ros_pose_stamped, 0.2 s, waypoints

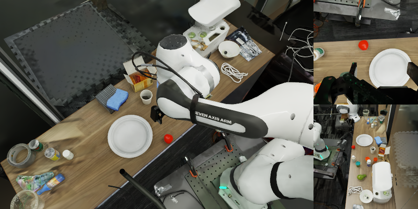R 327 172 294, -14 6 -99, -13 99 8, 83. Camera 55 379 1046, 40 -23 -89, -50 -87 -1
pose: {position: {x: 0.3273, y: 0.1724, z: 0.2938}, orientation: {x: 0.070, y: -0.995, z: -0.037, w: 0.069}}
gripper: {position: 0.0830}

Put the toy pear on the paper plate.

pose: {position: {x: 0.3501, y: 0.1235, z: 0.2692}, orientation: {x: 0.070, y: -0.995, z: -0.037, w: 0.069}}
